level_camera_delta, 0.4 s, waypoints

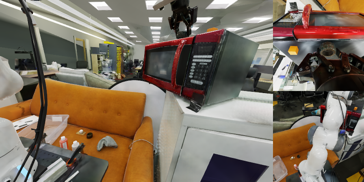R 234 -123 562, 43 87 25, -48 -2 88, 62. Camera 817, 2 34 94, 100 -7 0

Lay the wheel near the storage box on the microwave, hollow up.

R515509493499504499460
